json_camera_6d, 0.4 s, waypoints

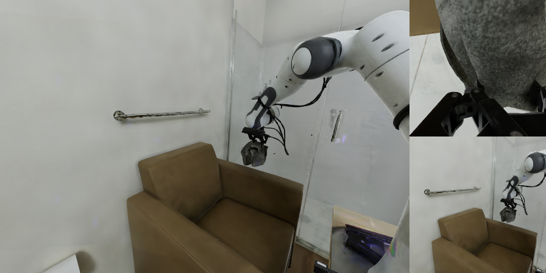R 372 57 1005, 22 80 55, -73 -24 64, 50. Camera 399, 2 -98 -21
{"arm": {"position": [0.372, 0.057, 1.005], "rotation": [-0.648, 0.543, -0.534, -0.728, -0.239, 0.642], "gripper": 0.050}}

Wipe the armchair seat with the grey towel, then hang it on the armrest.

{"arm": {"position": [0.324, 0.103, 1.088], "rotation": [-0.669, 0.500, -0.550, -0.723, -0.264, 0.638], "gripper": 0.015}}
